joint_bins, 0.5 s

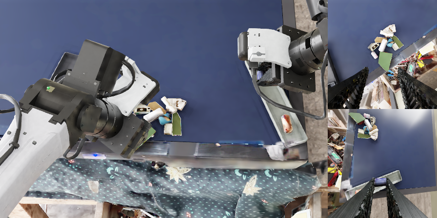R joints 14 129 133 -73 -26 -72, 471 -112 205, 20 51 -84, 98 -5 21, 25. L joints -23 103 89 -51 6 15, 394 123 168, 34 -27 -90, -64 -77 -1, 66. Camera -15 21 940, 50 5 -87, 1 -100 -5

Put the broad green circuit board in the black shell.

123 141 135 120 128 116 57 128 128 129 128 128 128 178
